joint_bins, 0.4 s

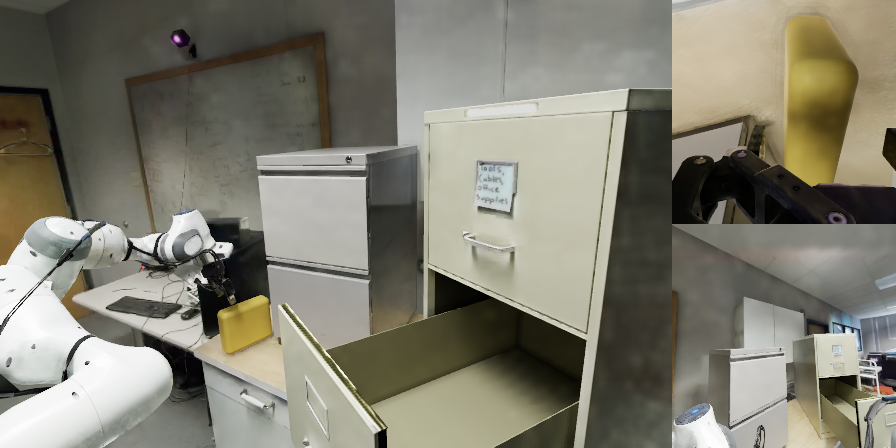R joints -90 -57 111 -92 48 124 28, 596 425 202, 29 -6 -95, 24 97 2, 83. Camera -165 -571 738, 80 55 -24, 56 -83 -5

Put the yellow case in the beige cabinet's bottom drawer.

112 117 137 141 132 133 126 255
